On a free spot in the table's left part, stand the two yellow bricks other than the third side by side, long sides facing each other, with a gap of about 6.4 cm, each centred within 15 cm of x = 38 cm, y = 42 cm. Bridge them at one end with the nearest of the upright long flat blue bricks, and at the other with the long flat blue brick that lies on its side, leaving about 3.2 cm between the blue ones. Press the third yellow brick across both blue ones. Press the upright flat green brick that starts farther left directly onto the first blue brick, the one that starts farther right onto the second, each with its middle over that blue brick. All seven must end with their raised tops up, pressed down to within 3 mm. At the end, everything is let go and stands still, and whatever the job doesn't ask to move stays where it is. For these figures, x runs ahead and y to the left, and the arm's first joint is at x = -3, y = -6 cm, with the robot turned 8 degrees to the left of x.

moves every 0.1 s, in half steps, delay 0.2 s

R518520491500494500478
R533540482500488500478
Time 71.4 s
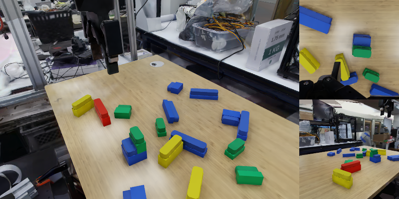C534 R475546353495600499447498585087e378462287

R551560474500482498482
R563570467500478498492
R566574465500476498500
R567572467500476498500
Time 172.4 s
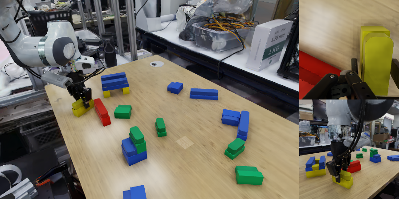C534 R424622427500600500417500555041e413472348

R500500498500500500468
R500500498500500500468
R500500498500500500468
hold
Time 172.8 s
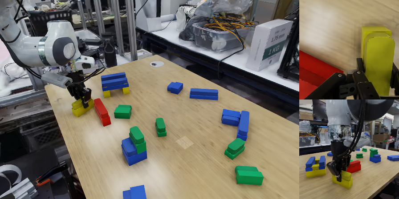C534 R424622427500600500417500555032e413472348

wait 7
R502472500
R502442502
R508416506500496502490
R512394507498492502490
R521386513496486502490
R527388519496482504490
R533400530496476504490
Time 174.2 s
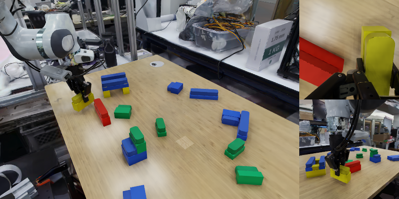C534 R425614429502600501416501554032e412469344

R538414538496472506490
R544430548494468506490
R547442556494466506490
R551458564494462508490
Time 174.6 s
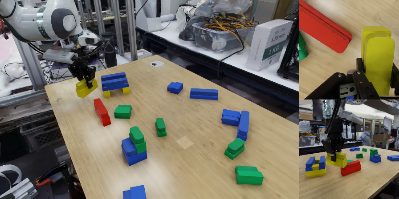C534 R432600434503600502410502544032e412466338

R553472570494460508490
R556486576494460508490
R556494578494460508490
R558498581494458508490
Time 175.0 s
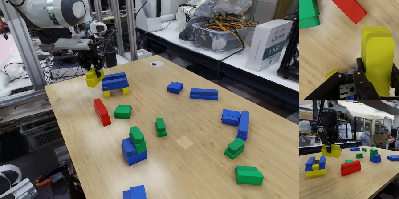C534 R441593442504600502404503527032e414468340

R558500581494458508490
R560502583494458508490
R562504581494458508490
R545504562494468506490
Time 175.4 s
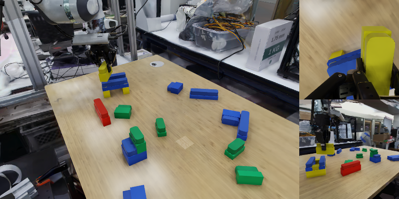C534 R450593452503600502400503508032e419473348

R541506558496470506490
R536508552496472506490
R536506548496472506490
R528502539496478506490
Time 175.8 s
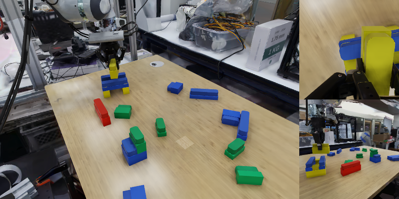C534 R457594460502600501400502493032e424480354

R523506531496482504490
R517508525496486504490
R515510521496486506490
R513510519496488506490
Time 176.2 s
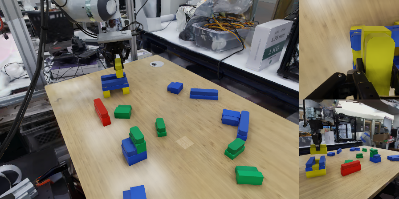C534 R462596465502600501401503484032e426485358

R513508517496488506490
R513506515496490506490
R513506515496490506490
R511504514496490506490
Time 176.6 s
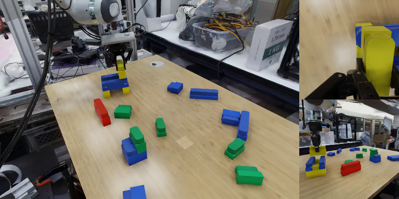C534 R463599467502600501402502480032e428488361

R508500510496492506490
R504496508498494506490
R502494504498494506490
R502492504498494506490
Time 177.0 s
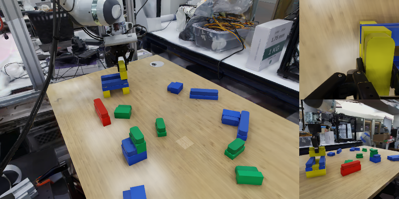C534 R465601469502600501403502477032e429490362

R502490504498496506490
R502492502
R502496502
hold
